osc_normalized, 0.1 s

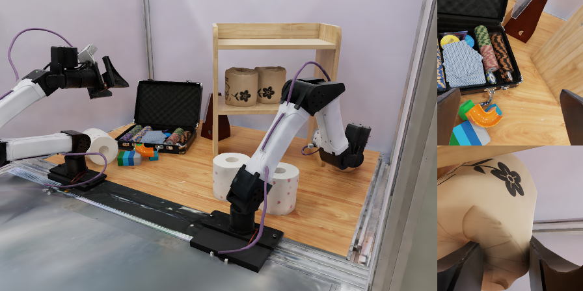R 520 -460 88, 90 39 -16, 26 -21 94, 38. L 190 271 280, 99 -10 -14, -3 -89 46, 91. Camera -668 -616 553, 80 45 -38, 49 -87 0

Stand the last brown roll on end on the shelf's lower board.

[-0.007, -0.003, 0.012, 0.003, 0.002, 0.013, 1.00, 0.000, 0.000, 0.000, 0.000, 0.000, 0.000, -1.00]
